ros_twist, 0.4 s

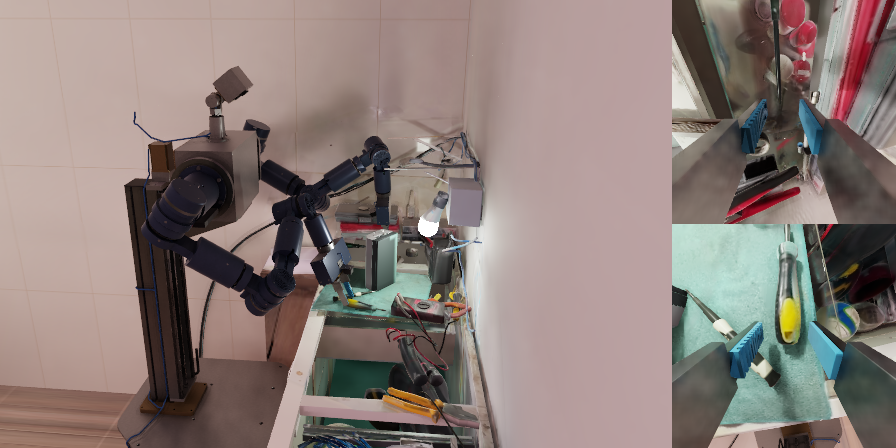R 396 -123 33, 39 -5 -92, -26 -96 -6, 43. L 496 326 76, 8 28 -96, 2 96 28, 31. Camera 526 -1714 845, -10 93 -34, 99 10 0

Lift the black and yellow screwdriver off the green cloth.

right_twist: {linear: {x: 0.000, y: 0.001, z: -0.010}, angular: {x: 0.00, y: 0.00, z: 0.00}}
right_gripper: {position: 0.042}
left_twist: {linear: {x: 0.000, y: 0.000, z: 0.000}, angular: {x: 0.00, y: 0.00, z: 0.00}}
left_gripper: {position: 0.031}
